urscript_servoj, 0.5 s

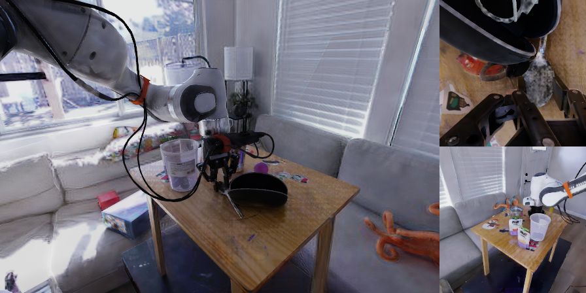R joints -5 4 6 -120 -10 123 -66, 554 -29 14, 0 -13 -99, -95 30 -4, 35. Camera 133 -456 400, 64 66 -39, 71 -71 -2
servoj([-0.0946, 0.0624, 0.0973, -2.0917, -0.1757, 2.1394, -1.1526])
rq_move(155)

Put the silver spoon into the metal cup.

servoj([-0.0960, 0.0523, 0.1023, -2.0855, -0.1557, 2.1018, -1.1383])
rq_move(255)
